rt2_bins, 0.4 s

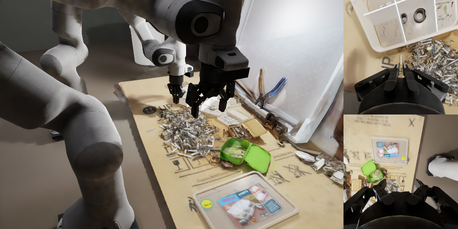R 329 -303 302, -3 1 -100, -100 1 3, 85. L 482 201 64, 0 0 -100, 19 -98 0, 11. Camera -20 -766 647, 38 76 -53, 90 -44 0

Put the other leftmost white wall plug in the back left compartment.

0 128 128 128 128 128 128 0 128 128 127 128 128 128 222
